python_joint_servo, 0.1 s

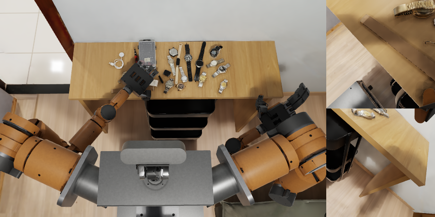R joints 84 -98 55 71 -104 -126 -43, 330 -557 151, 77 0 -63, 1 100 1, 150, tips -94 -46 167, -184 -207 116, -160 -231 112, -38 -91 42, -19 -109 35. L joints -88 -102 -80 85 -58 -1 -96, 459 74 25, 4 10 -99, 100 -2 4, 96, tips -96 63 158, -136 163 150, -112 185 148, -36 90 44, -18 109 36. Camera -161 -22 1418, 33 0 -94, -1 -100 0
right.servo_j([1.463, -1.713, 0.966, 1.232, -1.814, -2.206, -0.758])
right.gripper.move(0.150)
right.move_thumb(-0.094, -0.046, 0.167)
right.move_index(-0.184, -0.207, 0.116)
right.move_middle(-0.160, -0.231, 0.112)
right.move_ring(-0.038, -0.091, 0.042)
right.move_little(-0.019, -0.109, 0.035)
left.servo_j([-1.543, -1.780, -1.394, 1.482, -1.006, -0.015, -1.675])
left.gripper.move(0.096)
left.move_thumb(-0.096, 0.063, 0.158)
left.move_index(-0.136, 0.163, 0.150)
left.move_middle(-0.112, 0.185, 0.148)
left.move_ring(-0.036, 0.090, 0.044)
left.move_little(-0.018, 0.109, 0.036)

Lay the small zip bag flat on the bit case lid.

right.move_index(-0.184, -0.206, 0.116)
left.servo_j([-1.547, -1.771, -1.385, 1.473, -1.008, -0.005, -1.682])
left.gripper.move(0.095)
left.move_index(-0.135, 0.163, 0.150)
left.move_little(-0.019, 0.110, 0.035)
